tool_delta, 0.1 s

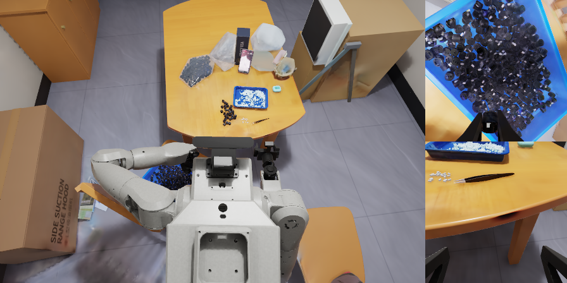R 290 1235 618, 4 33 94, 100 -3 -3, 89. L -165 1378 509, -22 95 -21, -89 -28 -35, 14. Camera 1249, -1 89 46, 100 1 0

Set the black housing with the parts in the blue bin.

R500500500500500500499 L496489530499500503495
